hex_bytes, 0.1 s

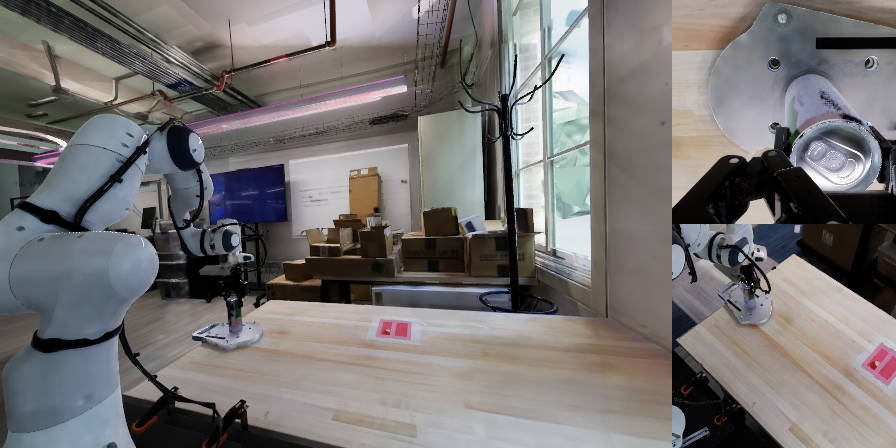R -432 343 967, 0 100 -1, -95 0 30, 53. Camera 473, 0 4 100, 100 6 0

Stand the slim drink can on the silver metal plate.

7FF8017FA800800800DA4
